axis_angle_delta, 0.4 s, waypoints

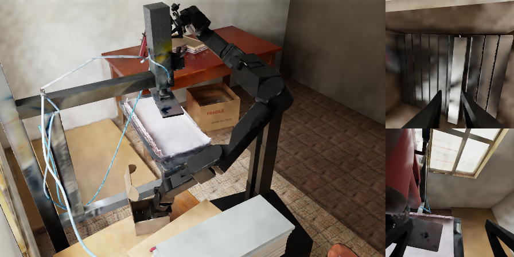R 345 -303 764, 92 0 -39, 11 -96 26, 99. L 566 191 48, 27 -22 -94, -96 3 -28, 27. Camera 784 1314 1330, -28 -78 -56, -94 34 0

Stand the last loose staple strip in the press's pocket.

left position: -0.9 -0.4 -0.4; rotation: -0.41 0.75 -0.53 0.9; gripper: 1.3
